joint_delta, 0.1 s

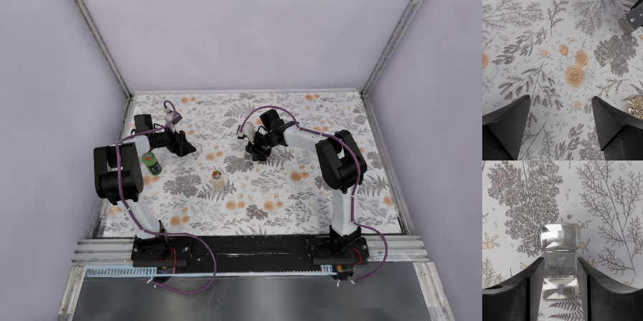R joints 29 116 78 -23 -27 -40, 371 -29 44, 16 60 -78, 97 -23 2, 39. L joints 8 104 58 -7 56 28, 398 235 88, 46 -77 -45, -73 -61 30, 72. Camera -196 25 966, 51 0 -86, -1 -100 -1

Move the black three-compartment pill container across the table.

R487615696359431394483 L484574562517639611499
